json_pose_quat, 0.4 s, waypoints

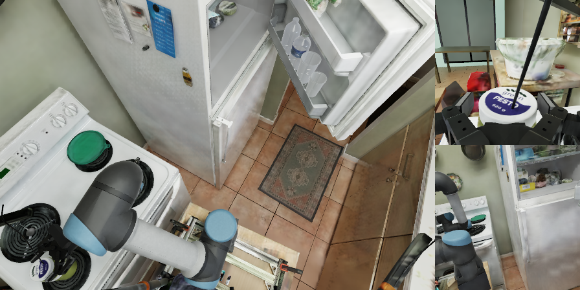R -278 581 170, -89 45 -13, 45 89 -1, 85. Camera -115 -13 1074, 44 10 -89, 22 -98 0
{"arm": {"position": [-0.278, 0.581, 0.170], "rotation": [0.643, -0.177, -0.730, -0.151], "gripper": 0.085}}

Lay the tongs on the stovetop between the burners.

{"arm": {"position": [-0.245, 0.563, 0.194], "rotation": [0.643, -0.175, -0.729, -0.154]}}
